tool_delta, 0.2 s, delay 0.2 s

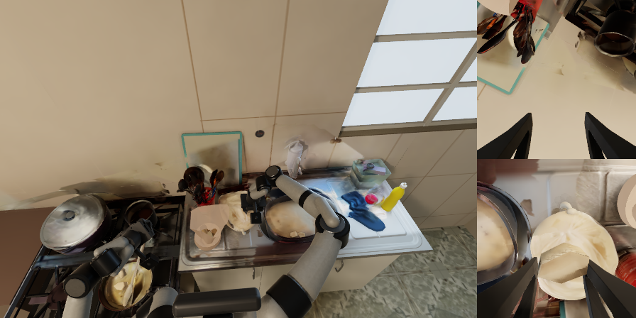R 36 883 549, -9 100 -2, -99 -9 -7, 39. L -339 713 388, -4 63 78, -83 41 -37, 47. Camera 1221, -1 71 71, 100 2 0

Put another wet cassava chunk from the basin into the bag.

R510587455499501480461 L500500500500500500502
